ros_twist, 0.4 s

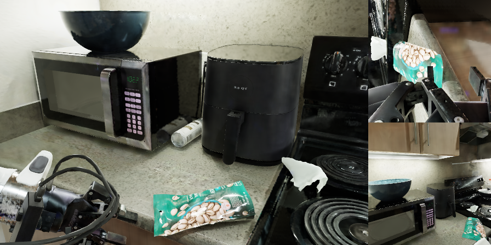R 340 -46 20, 48 -76 -43, -22 37 -90, 52. Camera -22 -333 402, 85 40 -35, 42 -91 0

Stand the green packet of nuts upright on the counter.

twist: {linear: {x: 0.025, y: -0.048, z: -0.011}, angular: {x: 0.00, y: 0.00, z: -0.04}}
gripper: {position: 0.052}
